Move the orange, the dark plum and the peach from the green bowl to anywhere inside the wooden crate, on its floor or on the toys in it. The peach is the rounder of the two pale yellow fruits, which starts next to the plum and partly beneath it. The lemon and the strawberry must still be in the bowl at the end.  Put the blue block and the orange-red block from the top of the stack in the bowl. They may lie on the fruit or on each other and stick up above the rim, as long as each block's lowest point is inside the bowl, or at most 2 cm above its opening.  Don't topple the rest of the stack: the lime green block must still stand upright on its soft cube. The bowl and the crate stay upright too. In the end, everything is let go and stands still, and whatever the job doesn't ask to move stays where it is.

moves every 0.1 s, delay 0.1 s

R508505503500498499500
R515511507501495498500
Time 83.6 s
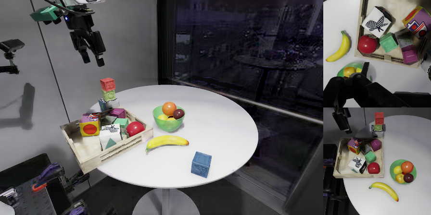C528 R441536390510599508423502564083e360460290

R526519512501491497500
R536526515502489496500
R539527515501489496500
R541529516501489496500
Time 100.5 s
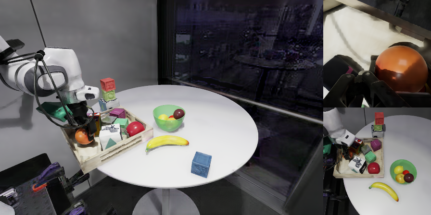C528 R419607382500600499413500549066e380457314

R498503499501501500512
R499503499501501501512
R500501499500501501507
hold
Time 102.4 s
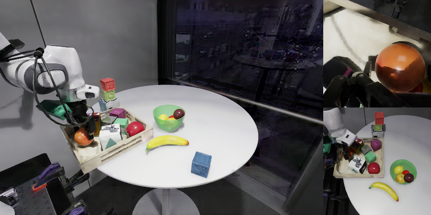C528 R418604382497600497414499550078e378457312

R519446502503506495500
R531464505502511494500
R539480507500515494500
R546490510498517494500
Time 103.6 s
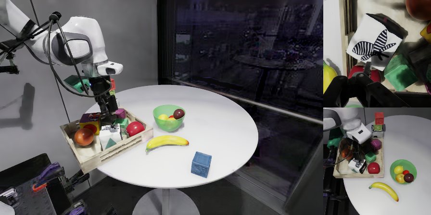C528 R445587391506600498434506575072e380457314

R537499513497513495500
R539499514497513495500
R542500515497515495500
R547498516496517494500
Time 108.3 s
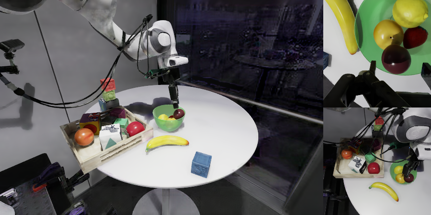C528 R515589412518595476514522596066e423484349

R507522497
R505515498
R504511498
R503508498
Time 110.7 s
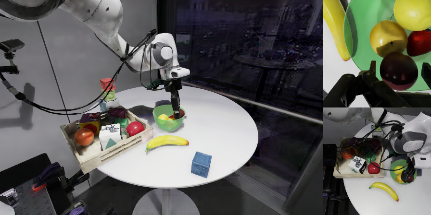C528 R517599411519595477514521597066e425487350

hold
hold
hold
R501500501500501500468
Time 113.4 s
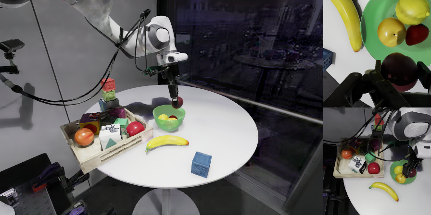C528 R514584411519595476515521597052e421481346

R498500500
R500500499
hold
hold
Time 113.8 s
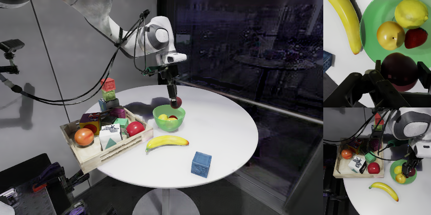C528 R513585412518595477515521597052e420481347

hold
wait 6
R489499499501499501490
R478498497501498501490
R465497494502497502490
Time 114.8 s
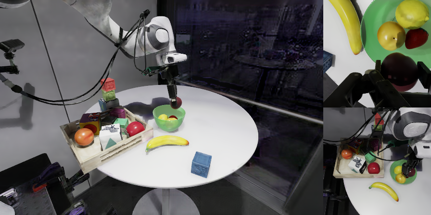C528 R512585411518596476514521597052e420480346

R455495493503495502490
R449494491504495502490
R460495492503496501490
R460495491503496501490
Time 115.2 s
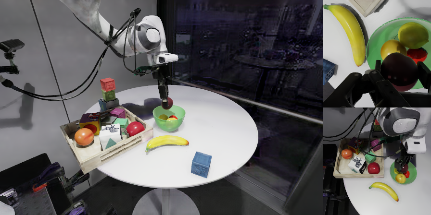C528 R501584410516596478510520597052e415475343

R458496492504495501490
R453497493504495502490
R461497494504496501490
R459495494503495501490
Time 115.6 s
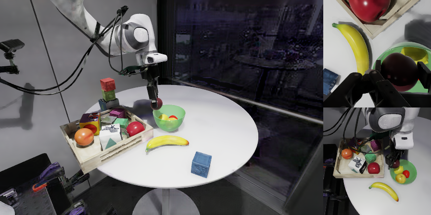C528 R490584408514597481506519598052e408469338

R457494494504495501490
R453494494504494501490
R461495495504495501490
R460494494504495501490
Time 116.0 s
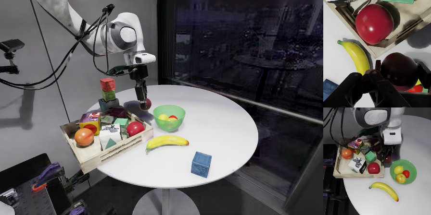C528 R477583406513598483502517599052e402464333

R458494493504495501490
R454494493504495501490
R462494495504495500490
R461493495504495500490
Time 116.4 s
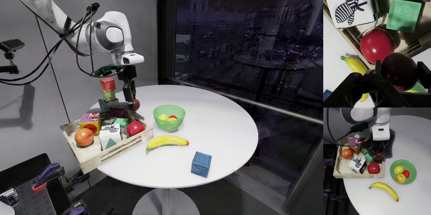C528 R465583403511598486497515599052e395461328

R459493495504495500490
R454493494504494501490
R463493495504495500490
R462492495504495500490
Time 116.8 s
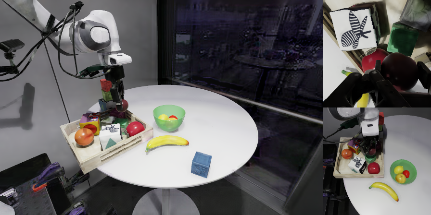C528 R453582401509599488493513599052e389459322

R460492494504495500490
R455492494504494500490
R464492496504495499490
R462492495504495499490
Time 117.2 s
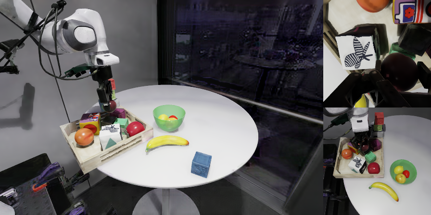C528 R441582399507599490489510599052e382457316

R461492495504495500490
R456492494505495500490
R465492496504495499490
R464491495504495499490
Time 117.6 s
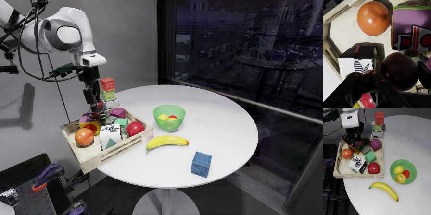C528 R429581397505600493485508598052e376456310

R462491495504495499490
R457491494505495500490
R465492495504495499490
R464491494504495499490
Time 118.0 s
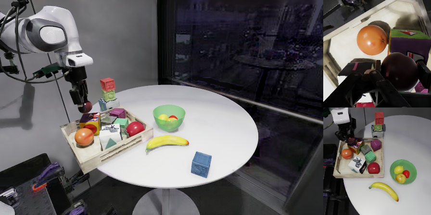C528 R417580396503600495481505598052e371457303

R462491494504495499490
R465491495504495499490
R472492495503496499490
R480492496503497499490
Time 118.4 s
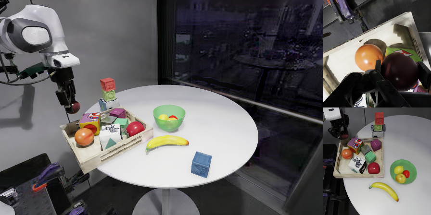C528 R406580394501600498476502597052e368458297

R489497498502498498490
R495502499
R499517501
R501530503
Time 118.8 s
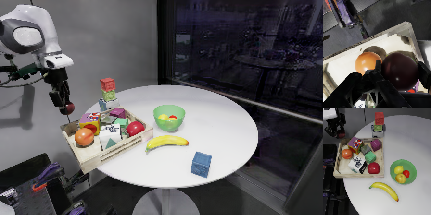C528 R402580392501600498475502597052e366458294

R501534505
R501542507
R502545510
R503544512
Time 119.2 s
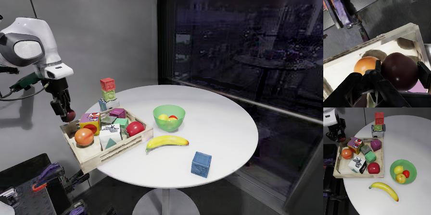C528 R402589391502600500474500596052e368458297

R504536512
R504531511
R505526511
R505522511
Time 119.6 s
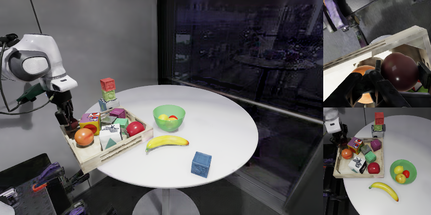C528 R402600391501600500474500596052e373457308

R505519510
R504517510
R503513510
R503512509
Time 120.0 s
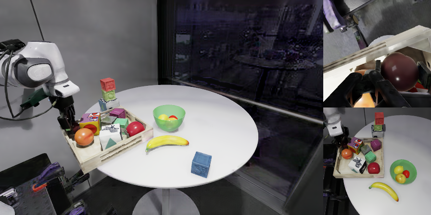C528 R402604391501600500474501597052e375457313

R502511508
R503512508
R502513507
R502511507
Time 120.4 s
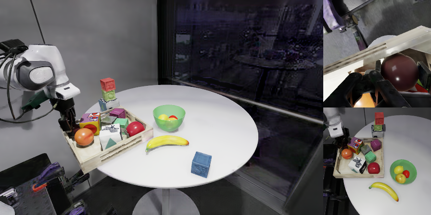C528 R402607391501600499474501597052e377457316

R502509507
R502506507
R502504508
R502504508501500498514
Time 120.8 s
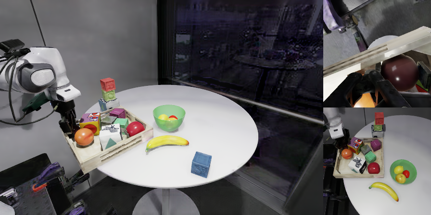C528 R402608391501600499474501597052e378457317

R502504508501500498507
R501504507501501499507
R500503505
R500502504
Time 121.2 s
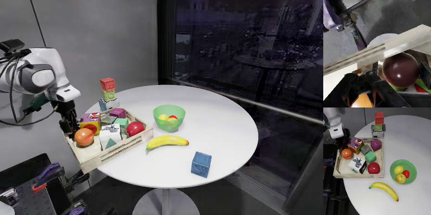C528 R402609392503600500474500597059e378457318

R501500504
R501499503
R500499502
hold
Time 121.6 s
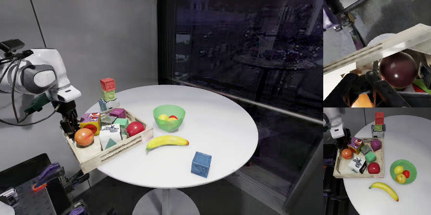C528 R403609393503600501475500597059e379457320

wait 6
R499487497
R498475496
R498455496
R497436497
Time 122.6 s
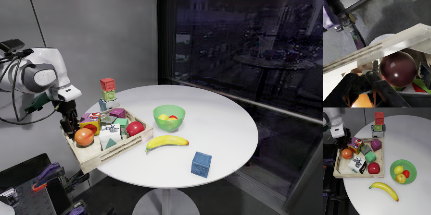C528 R403608393502600499475502597059e378457318

R499438498
R500446497503499499500
R512465500502504499500
R523479504501509499500
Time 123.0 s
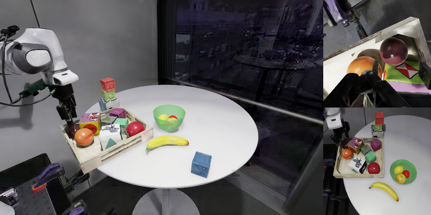C528 R404594394505600498477503597059e371457307

R536488507500514499500
R545492509499517498500
R548495510498517497500
R548498511497517498500
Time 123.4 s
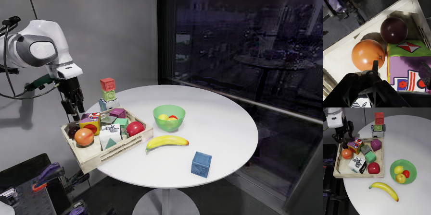C528 R414589395508600499490502599059e370457306

R547499513497518498500
R546499514497518498500
R547499514497518498507
R547499514497518498507
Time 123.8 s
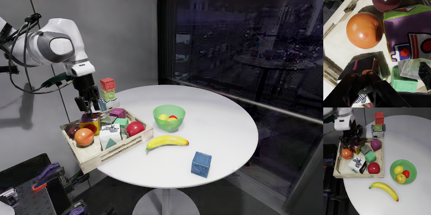C528 R429588398512599495509504600059e376457313

R546498514497517498506
R547498514497517497500
R548498514497518497500
R548498513497518497500
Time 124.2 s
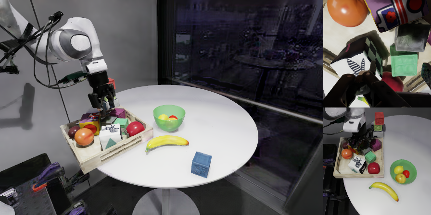C528 R443587401515598491527505596066e383458320

R548498513497518497500
R549498513497518497500
R549498513498518497500
R549498514498518497500
